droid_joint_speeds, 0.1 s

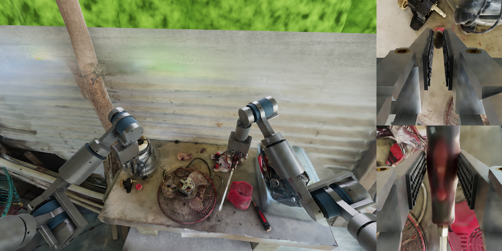R joints 153 -87 -117 -68 14 112 46, 571 -236 166, 30 -15 -94, -42 -91 1, 29. L joints -126 -93 133 -92 -13 119 -90, 508 258 154, 13 13 -98, 70 -71 1, 9. Torso joints 276. Base. Camera 51 0 799, 78 0 -63, 0 -100 0

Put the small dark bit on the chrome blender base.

[0.13, 0.41, 0.16, -0.19, 0.20, 0.17, -0.48, 1.00, -0.11, 0.14, 0.09, -0.16, -0.07, -0.07, 0.37, 1.00, 0.000, 0.000, 0.000, 0.00]
